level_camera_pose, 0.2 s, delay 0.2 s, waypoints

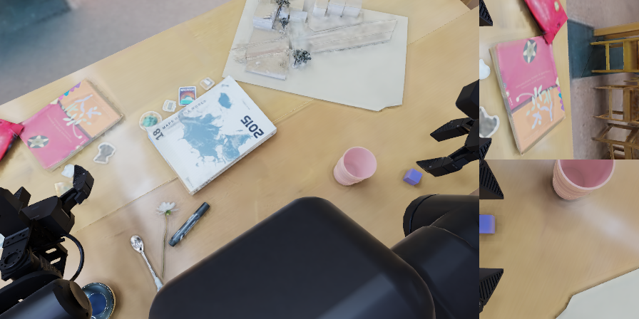R 425 658 244, -23 96 17, 55 -1 84, 75. L -399 645 183, -35 57 74, 91 0 42, 108. Camera 783, 0 95 32, 100 0 0
R606664311477596517555499584075 L400661296465557574591500542108

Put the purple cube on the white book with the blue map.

R612674300479597515556499583075
